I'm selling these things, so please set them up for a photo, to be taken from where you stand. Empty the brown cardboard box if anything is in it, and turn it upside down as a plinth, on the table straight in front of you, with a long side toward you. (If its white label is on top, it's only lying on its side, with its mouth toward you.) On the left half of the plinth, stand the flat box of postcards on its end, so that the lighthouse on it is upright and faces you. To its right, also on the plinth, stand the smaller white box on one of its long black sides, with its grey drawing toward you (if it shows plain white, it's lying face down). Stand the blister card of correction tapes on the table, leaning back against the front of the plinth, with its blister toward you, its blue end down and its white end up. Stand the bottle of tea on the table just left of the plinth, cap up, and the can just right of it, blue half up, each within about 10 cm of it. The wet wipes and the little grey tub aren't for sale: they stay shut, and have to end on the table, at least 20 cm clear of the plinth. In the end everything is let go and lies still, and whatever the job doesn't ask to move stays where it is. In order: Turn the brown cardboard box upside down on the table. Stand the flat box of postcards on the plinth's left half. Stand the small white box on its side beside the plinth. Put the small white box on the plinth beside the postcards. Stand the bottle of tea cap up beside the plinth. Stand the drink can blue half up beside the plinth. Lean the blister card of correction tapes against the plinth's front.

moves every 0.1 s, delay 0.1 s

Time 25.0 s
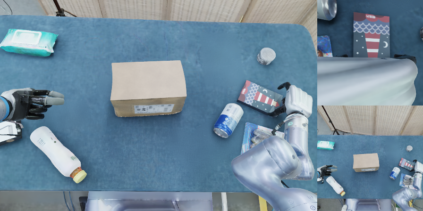C567 R611677331465587535545483588095e555599268 L438644315592521532464575556053e398541250

hold
hold
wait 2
R499507500
R499515500
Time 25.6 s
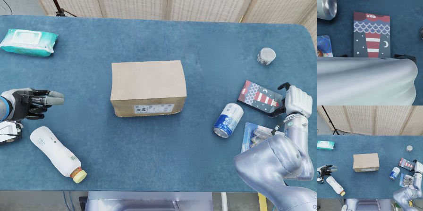C567 R611677331465587535545482588095e557599267 L438644315592521532464575556053e398541250

R500518500
R502516500e515504496
R503509504499500501500e515498501
R504503507498501502500
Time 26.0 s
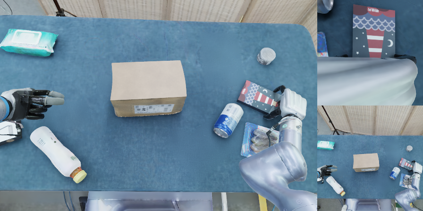C567 R611684332464587534545484588095e561601266 L438644315592521532464575556053e398541250

R503503506495501502500
R501505502492500504500
R500505502491500505500
R500505501490500504500
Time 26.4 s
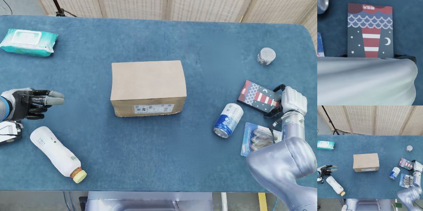C567 R612685333460588527546494589095e563597268 L438644315592521532464575556053e398541250

R500503500494500502500e508488505
Re506494503
R500500500500500501460
R500501500500500500460
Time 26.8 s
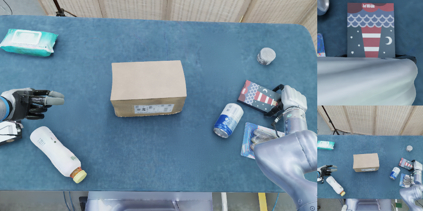C567 R612686333458588522546500589094e565594269 L438644315592521532464575556053e398541250

R500501500500500500460
R500500500500500500460
R500500500499500500460
R500489499
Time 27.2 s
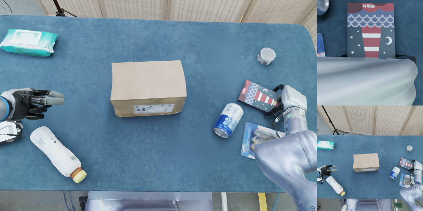C567 R612686333458588522546500589094e565593270 L438644315592521532464575556053e398541250

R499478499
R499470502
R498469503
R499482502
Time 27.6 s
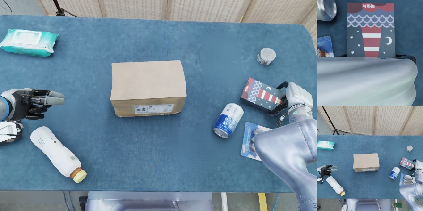C567 R612677332458589521546501589094e563587273 L438644315592521532464575556053e398541250

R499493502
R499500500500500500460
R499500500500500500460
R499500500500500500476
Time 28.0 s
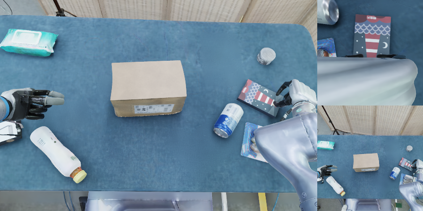C567 R612675333459589521546500589017e562584274 L438644315592521532464575556053e398541250

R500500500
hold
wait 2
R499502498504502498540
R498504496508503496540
